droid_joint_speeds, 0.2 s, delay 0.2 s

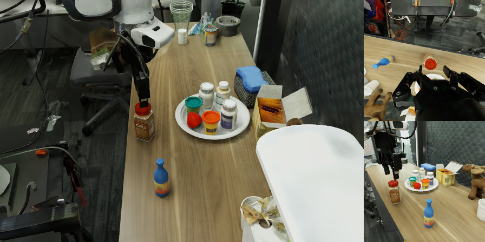R joints -4 -11 3 -135 0 124 -3, 472 -9 135, -1 0 -100, -3 100 0, 66. Camera 428 -697 635, 16 74 -65, 98 -22 -1

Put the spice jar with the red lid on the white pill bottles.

[-0.01, 0.06, 0.00, -0.05, 0.00, 0.11, 0.00, 0.20]
